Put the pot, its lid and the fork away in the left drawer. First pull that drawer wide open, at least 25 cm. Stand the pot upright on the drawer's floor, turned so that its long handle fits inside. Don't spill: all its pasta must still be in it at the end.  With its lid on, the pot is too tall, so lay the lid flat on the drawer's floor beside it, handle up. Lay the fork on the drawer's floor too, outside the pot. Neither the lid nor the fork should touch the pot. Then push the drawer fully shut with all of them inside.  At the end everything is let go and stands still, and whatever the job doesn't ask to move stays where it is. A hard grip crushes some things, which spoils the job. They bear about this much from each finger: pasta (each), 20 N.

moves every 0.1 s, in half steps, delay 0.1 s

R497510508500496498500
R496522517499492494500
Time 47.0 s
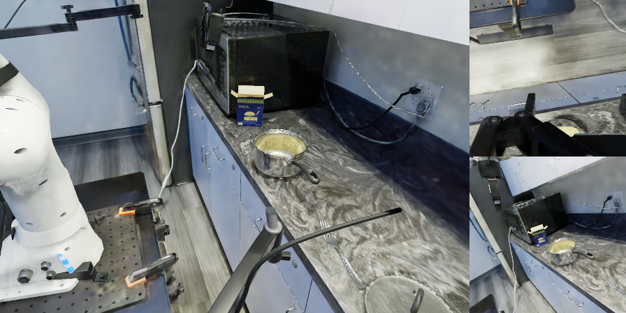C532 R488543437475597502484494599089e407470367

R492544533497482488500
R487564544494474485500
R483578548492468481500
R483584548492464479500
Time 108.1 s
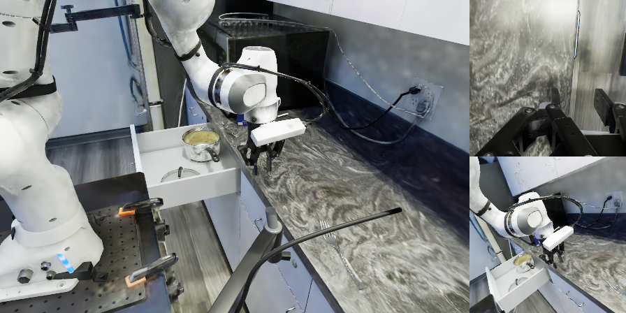C532 R529624428508600501406508467043e452482376

R535490419503504506500
R537490421503504506500
R539492421503504508500
R541492421503504508500
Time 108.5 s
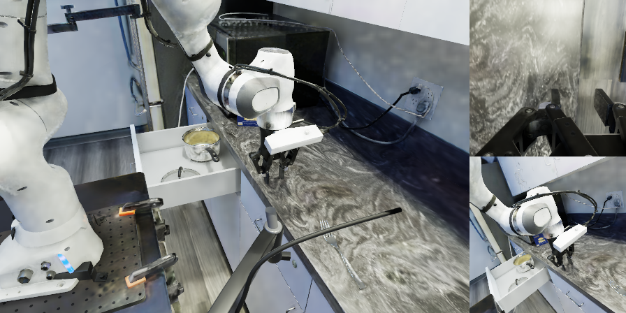C532 R536622415507600500405506470043e453482373

R542494425505504507500
R544496427505504507500
R544500427505504507500
R544506430505504507500
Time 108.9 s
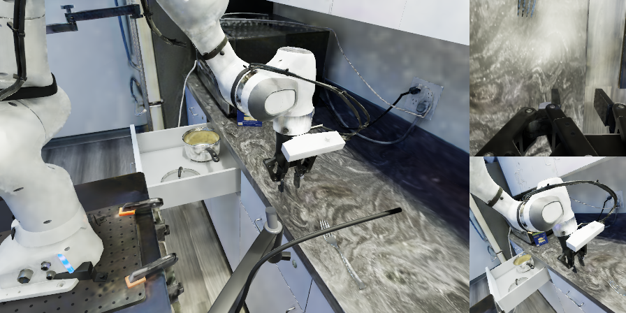C532 R544619402506600498404505473043e454482369

R546510430507504507500
R549512432507504507500
R549512432507504507500
R551512434507504507500
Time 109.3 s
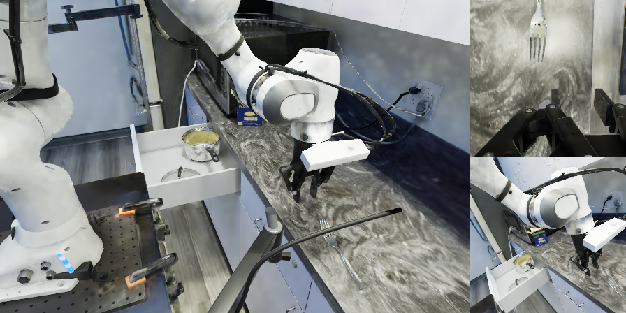C532 R552617390505600497403504475043e456483366

R551512434509504507500
R551512436509504507500
R549514436509504507500
R546514444509504507500
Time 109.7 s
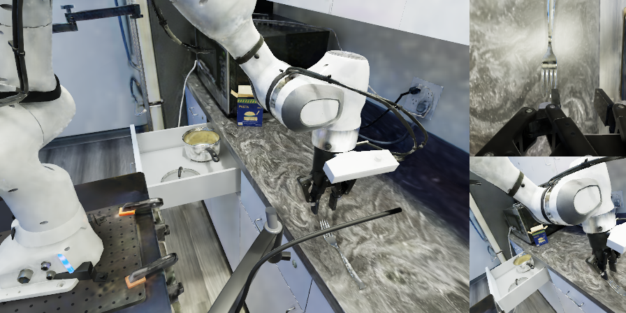C532 R560616377503600496402503478043e459486362

R539516455509502507500
R532518466509502507500
R525518475511500505500
R515518488511500505500
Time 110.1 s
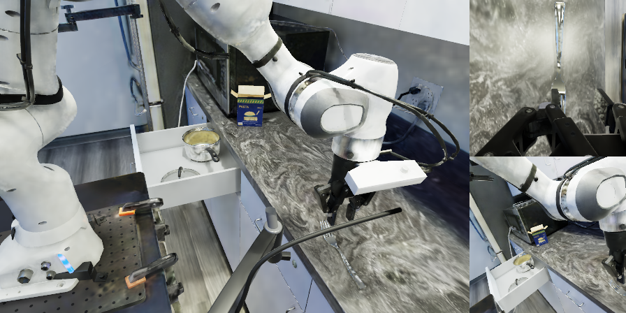C532 R565615369502600496402501480043e462488360

R511518493511500505500
R509518493509500505500
R509518493509500505500
R509518491509500505500
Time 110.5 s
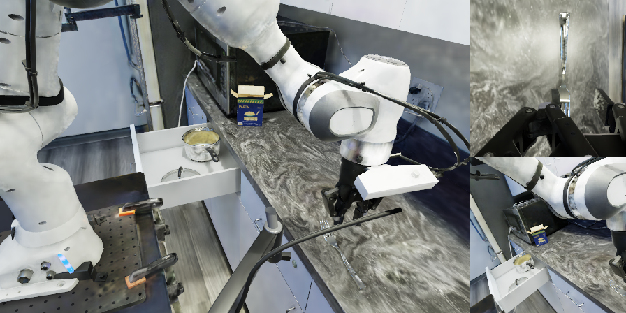C532 R568615367502600496402501481043e464490359

R507518491509500505500
R507518491511500505500
R507518493510498503500
R504520498510498503500
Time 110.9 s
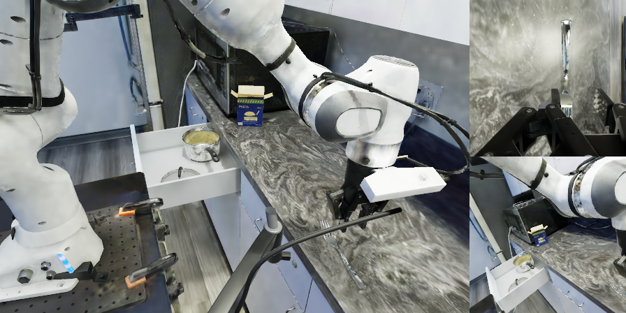C532 R569615365501600496402500482043e465491358

R500520502510498503500
R497520506510498503500
R495520509508500503500
R495518509508500503500
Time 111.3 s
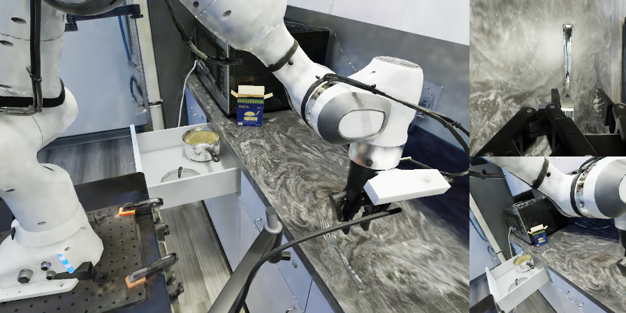C532 R570615364501600496402501482043e465491358

R495518509508500503500
R497516506508498503500
R498512504506498501500
R502506502
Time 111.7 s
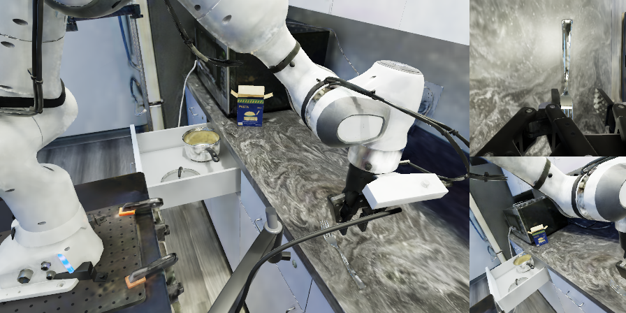C532 R569617365500600499402499481043e466492358

hold
R502498504
R503498506
R500498504
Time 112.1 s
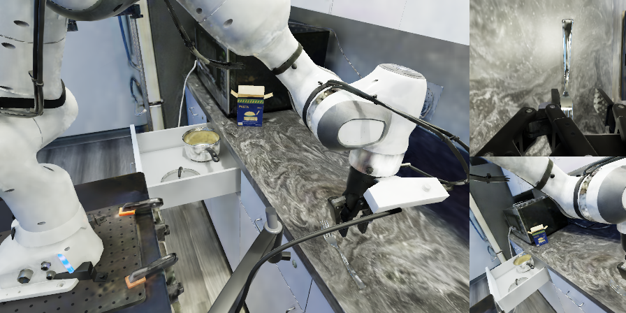C532 R569617365500600500402500481043e466492357

hold
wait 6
R498512500
R496522500
R494552503500498500489
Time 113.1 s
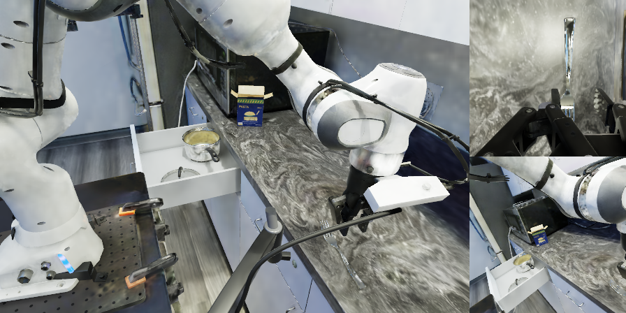C532 R570618365500600500402500481043e467493357

R493576505500496502489
R493596505498494502488
R494604503496492500500
R498592498496492500500
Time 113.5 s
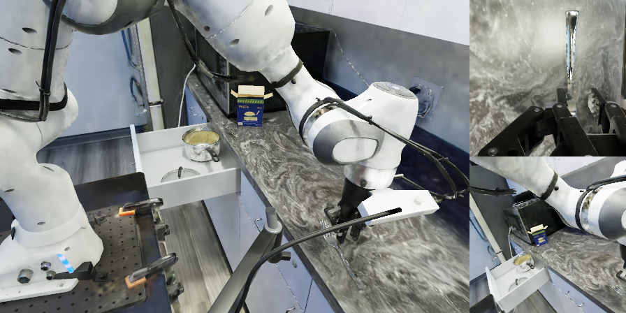C532 R568629367500600503402500480029e471497356

R500574496494492499500
R501550492494494499500
R505532489492494499500
R505518489492496499500
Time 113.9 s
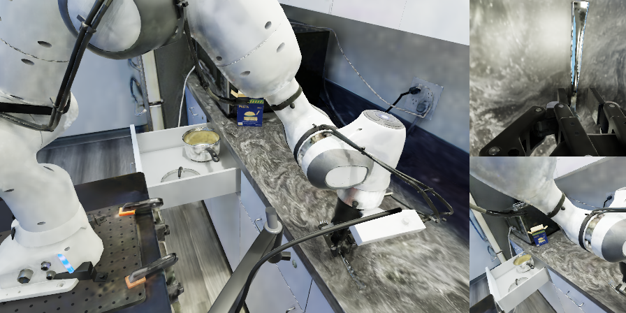C532 R567639368499600504402500479029e474501355

R507508489492496499500
R507504489492496499500
R507504489492496499500
R507504489492496499500
R507504489492496501500
